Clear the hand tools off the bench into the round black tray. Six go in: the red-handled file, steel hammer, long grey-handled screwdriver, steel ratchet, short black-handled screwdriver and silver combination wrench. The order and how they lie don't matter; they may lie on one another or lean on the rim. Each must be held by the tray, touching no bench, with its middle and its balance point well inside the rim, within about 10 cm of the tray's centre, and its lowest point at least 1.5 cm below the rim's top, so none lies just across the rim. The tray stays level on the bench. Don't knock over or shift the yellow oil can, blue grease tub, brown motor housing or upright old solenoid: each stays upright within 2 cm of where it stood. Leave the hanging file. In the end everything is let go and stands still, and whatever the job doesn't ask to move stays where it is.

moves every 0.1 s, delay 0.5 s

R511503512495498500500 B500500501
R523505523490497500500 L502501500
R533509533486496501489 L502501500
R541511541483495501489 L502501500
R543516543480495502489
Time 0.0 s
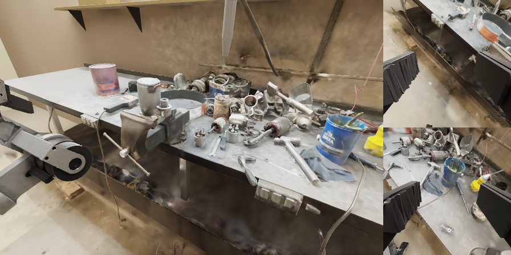C529 R629536324497561579595476522072e676543275 L396547348498562579595476522072e431552320 E500529

R542520543479495501491
R537529541480495500490
R534536539480495500492
R525546534485497500495
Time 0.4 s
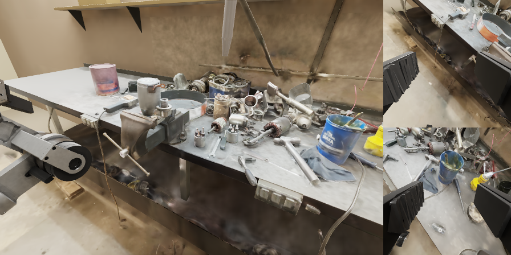C529 R641538337493572569593479532064e676545275 L396547348498562579595476522072e431552320 E500529

R518556530491500499500
R509560522493499500500
R502563516494499500500
R500562514494500499495
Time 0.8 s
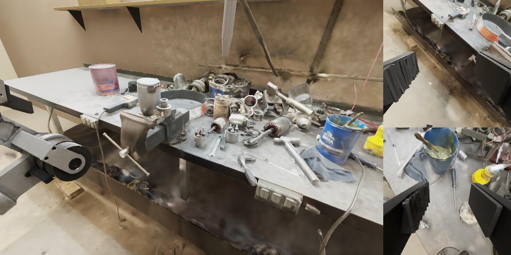C529 R659550359485590540588494547049e674532274 L396547348498562579595476522072e431552320 E500529

R500559512494499499495
R500545508495499499500
R500532504496500500500
R499515503
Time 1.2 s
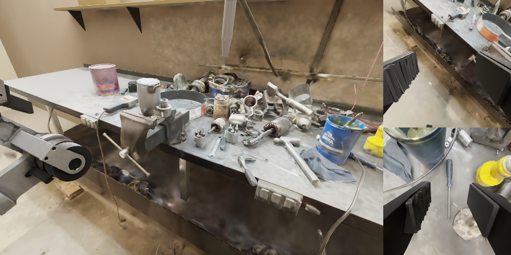C529 R662575370484594531587498549047e670527280 L396547348498562579595476522072e431552320 E500529

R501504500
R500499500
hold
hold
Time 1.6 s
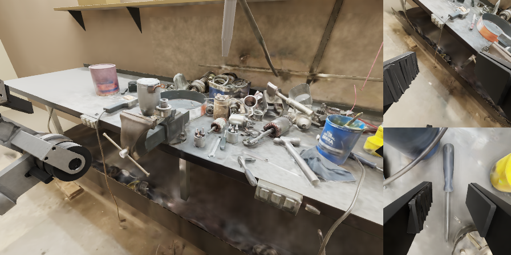C529 R662594374484595526586501550044e668528284 L396547348498562579595476522072e431552320 E500529

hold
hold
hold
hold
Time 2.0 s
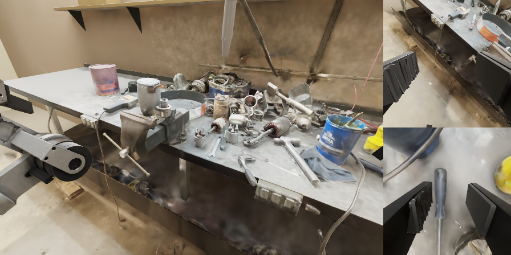C529 R662596375484596525586501551044e667528285 L396547348498562579595476522072e431552320 E500529

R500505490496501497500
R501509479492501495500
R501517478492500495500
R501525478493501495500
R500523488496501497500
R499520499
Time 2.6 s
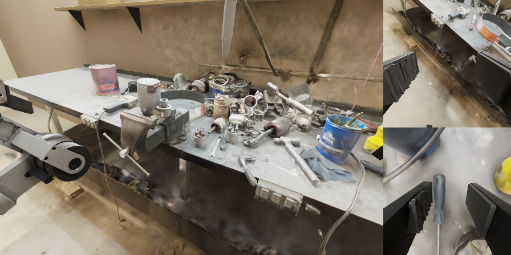C529 R662596374485596523586501550044e667528285 L396547348498562579595476522072e431552320 E500529

R499516501
R499512500
R500506500499500500460
R500501500499500500460
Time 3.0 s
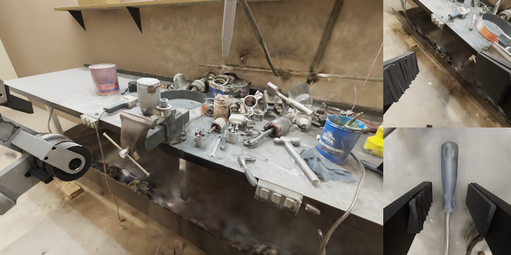C529 R663605365493599513587500549044e668528284 L396547348498562579595476522072e431552320 E500529

R500500500500500500479
R500500500500500500479
R500500500500500500479
R501489498
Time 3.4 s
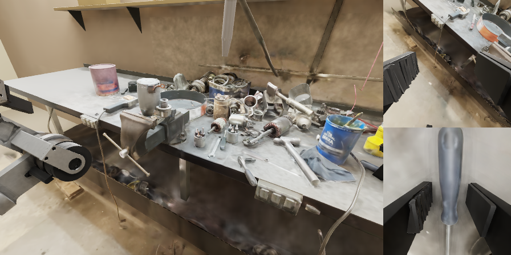C529 R662610365493599513587500549033e668529285 L396547348498562579595476522072e431552320 E500529

R502477496
R502459494
R503446492
R500439492
R497436491
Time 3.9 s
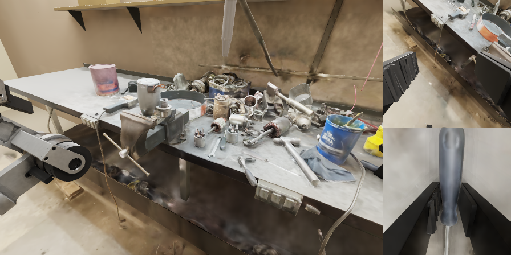C529 R662610365493599512587501549022e668529285 L396547348498562579595476522072e431552320 E500529

R480443487
R465451483
R453466482
R443478482
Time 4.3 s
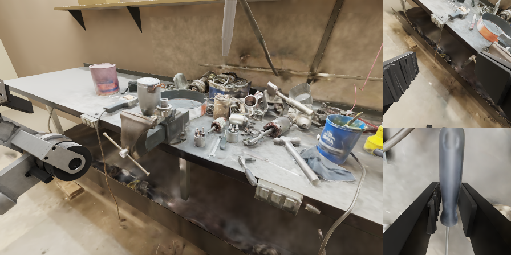C529 R664588360493599511587501549022e668526282 L396547348498562579595476522072e431552320 E500529

R441488481
R440493481
R439494481
R440495481
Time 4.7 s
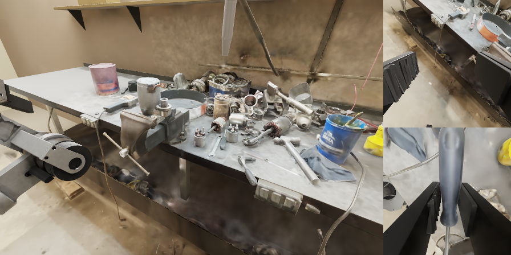C529 R653569354493599511588501548022e667522281 L396547348498562579595476522072e431552320 E500529

R448496483
R456496486
R477498493
R496500498
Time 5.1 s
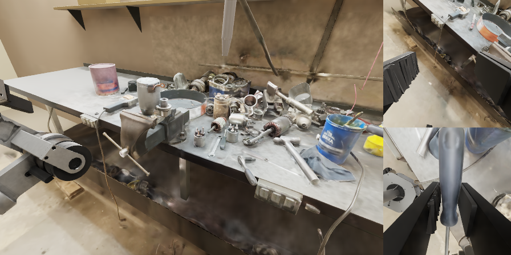C529 R627564345493599512588501548022e665518281 L396547348498562579595476522072e431552320 E500529

hold
hold
hold
B503504498
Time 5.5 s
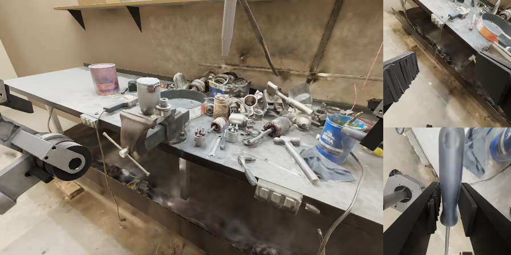C529 R606562338492599512587501549022e659512283 L396547348498562579595476522072e431552320 E500529

B507507496
B510511494
B512513493
B513514493
B513514493
B513514493
B513514493
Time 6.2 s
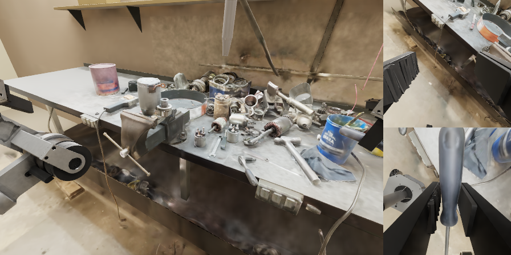C529 R605562338492599512587501549022e658511284 L396547348498562579595476522072e431552320 E500529

B513514493
B513514493
B513514492
B513514492
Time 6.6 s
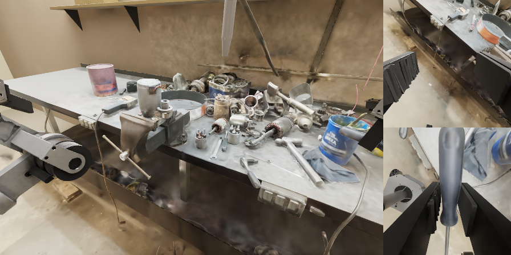C530 R602561338492599512588501548022e655510283 L393546349498562579595476521072e428551321 E500529

B513514492
B513514493
B513514493
B513514493
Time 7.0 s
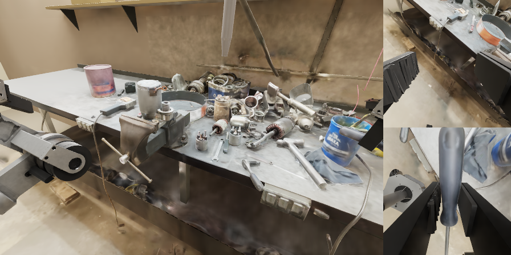C529 R605560339492599512587501549022e658510285 L396545349498562579595476522072e431551321 E500529

B513514493
B513514492
B513514492
B513514492
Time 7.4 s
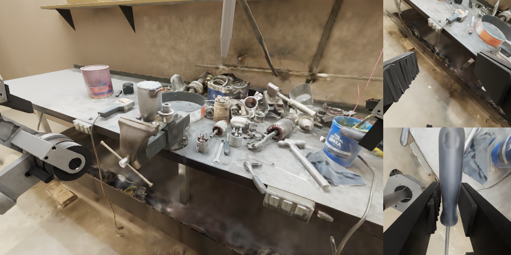C530 R603562338493599513588501547022e656511282 L394547352499562579595476520072e429552323 E500529

B512514493
B512514493
B512514493
B513514493
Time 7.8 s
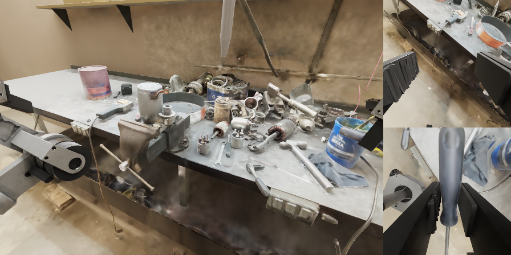C529 R604560335492599512587501548022e657509280 L395545346498562579595476521072e430550318 E500529

B513514492
B513514492
B513514493
B513514493
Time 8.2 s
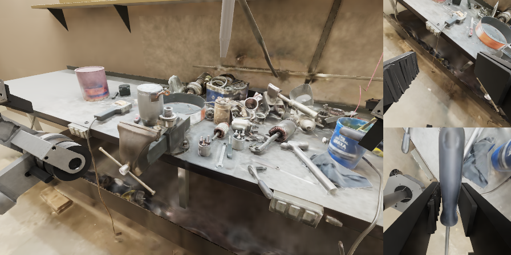C530 R607561339492599512587501549022e660510284 L398546350498562579595476521072e433551322 E500529

B513514493
B513514493
B513514492
B513514492
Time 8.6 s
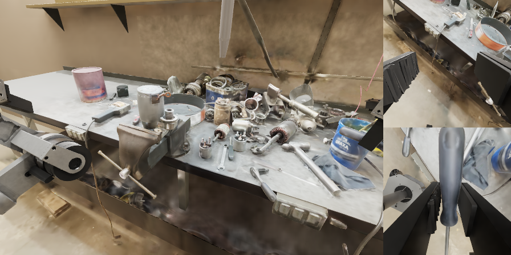C529 R602560336493599513588501547022e655509280 L394545349499562579595476520072e428550321 E500529

B513514492
B513514493
B513514493
B513514493
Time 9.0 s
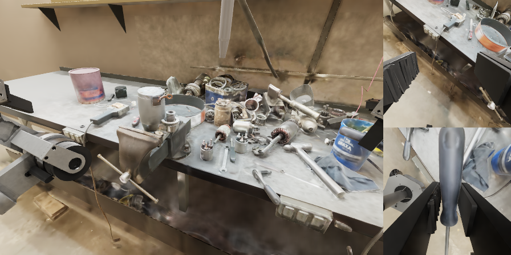C530 R605562338492599512587501549022e658511284 L396547349498562579595476521072e431552321 E500529

B513514493
B512514492
B512514492
B512514492
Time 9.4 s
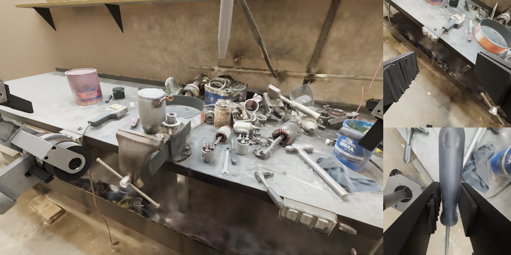C529 R603560341492599512587501549022e657509286 L394544350498562579595476522072e430550322 E500529

B513514493
B513514493
B513514493
B513514493
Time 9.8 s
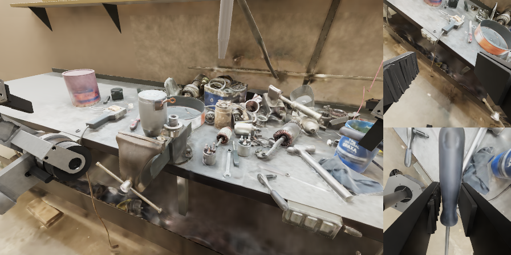C529 R604561335492599512587501549022e658511281 L395546345498562579595476522072e430551317 E500529

B513514492
B513514492
B513514492
B513514493
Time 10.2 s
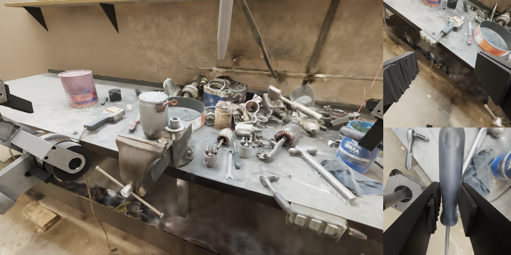C530 R604561337492599512587501548022e657510282 L395546348498562579595476521072e430551320 E500529

B513514493
B513514493
B512514493
B512514492
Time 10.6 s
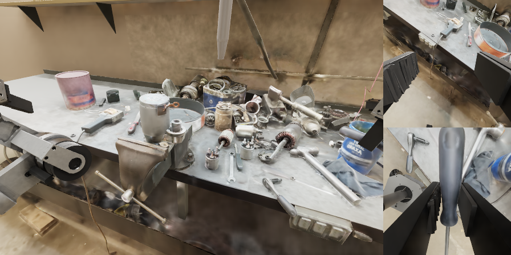C529 R602559343492599512588501548022e655509287 L393544354498562579595476521072e428550326 E500529

B512514492
B513514492
B513514493
B513514493
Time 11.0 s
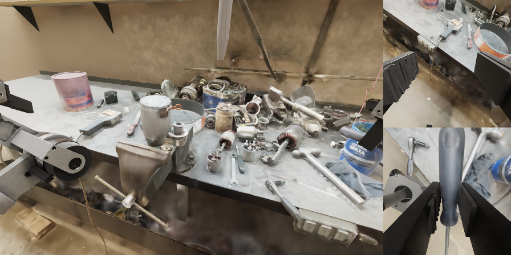C530 R602561337492599512587501549022e656510282 L393546348498562579595476521072e428551320 E500529

B513514493
B513514493
B513514492
B513514492
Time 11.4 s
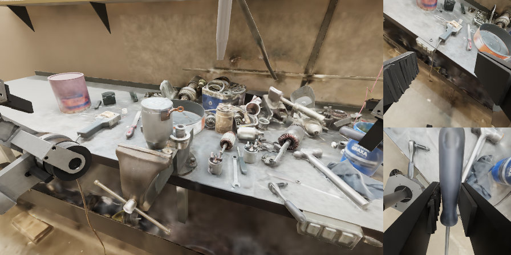C530 R603560339492599512587501549022e657510285 L394545350498562579595476521072e429551322 E500529

B513514492
B512514493
B512514493
B512514493
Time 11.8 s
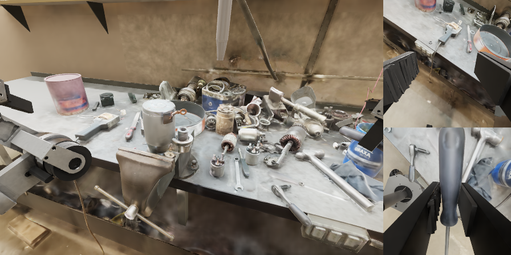C529 R603562339492599512587501549022e656511284 L394547349498562579595476522072e429552321 E500529

B513514493
B513514492
B513514492
B513515492
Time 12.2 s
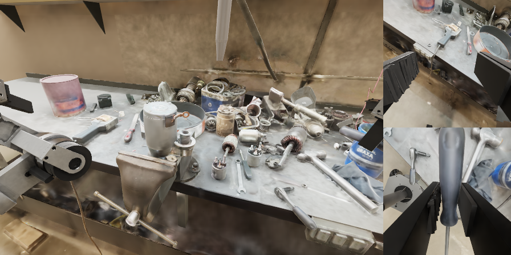C530 R604562341492599512587501549022e658511286 L395547350498562579595476522072e430552322 E500529

B513514493
B513514493
B513514493
B512514493
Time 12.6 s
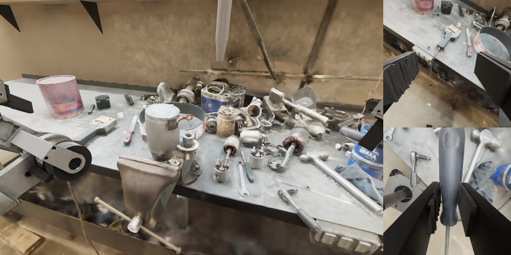C530 R604561340492599512587501549022e658511285 L396546350498562579595476522072e431551322 E500529

B512514492
B512514492
B513514492
B513514493
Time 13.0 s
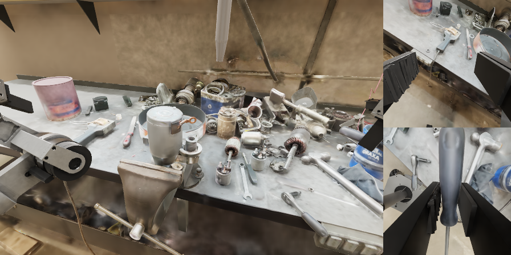C530 R604561340492599512587501549022e658511285 L395546349497562579595476522072e431551321 E500529

B513515493
B513515493
B513515493
B513514492
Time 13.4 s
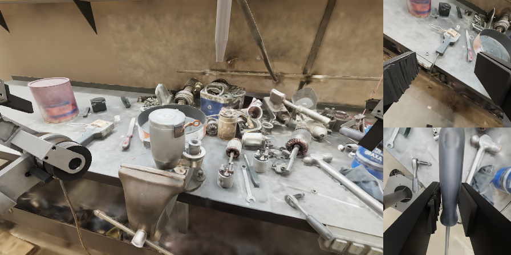C529 R604562337492599512587501548022e657512282 L395547348498562579595476521072e430553320 E500529

B513514492
B512514492
B512514493
B512514493
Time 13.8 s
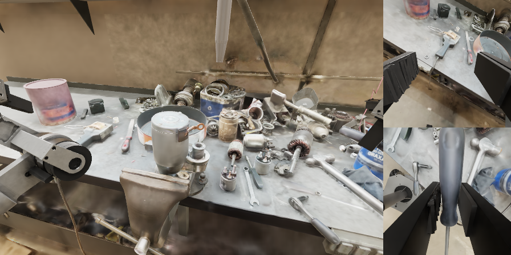C530 R602560340492599512587501549022e656510285 L393545349498562579595476522072e428550322 E500529

B513514493
B513514493
B513514492
B513514492
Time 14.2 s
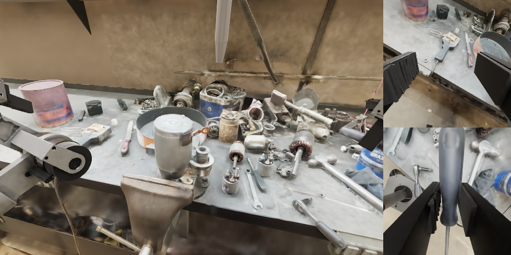C530 R605562340492599512587501549022e659511285 L396547349497562579595476522072e431552321 E500529

B512514492
B512514493
B512514493
B513514493
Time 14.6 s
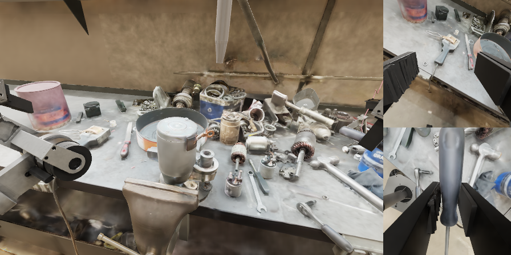C529 R604561342492599512587501549022e658510287 L395546352498562579595476522072e430551324 E500529

B513514493
B513514492
B513515492
B512515492
